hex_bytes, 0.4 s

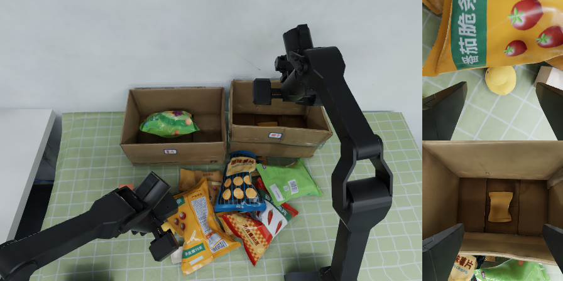R 193 632 484, -4 93 36, 100 4 0, 76. L -134 791 192, 23 96 13, 54 -1 -84, 64. Camera 878, 0 87 50, 100 0 0

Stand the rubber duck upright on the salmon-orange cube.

8008008008008008001D57EB81881581E8127F43F3
